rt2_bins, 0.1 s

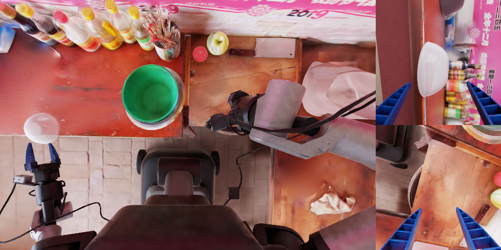R 315 -194 190, 3 1 -100, 94 34 4, 62. L 164 549 35, 95 26 -18, 17 4 98, 101. Camera 306 -4 827, -6 -5 -100, 1 -100 5

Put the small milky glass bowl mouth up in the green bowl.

0 128 128 128 128 128 128 97 133 129 127 128 128 128 0
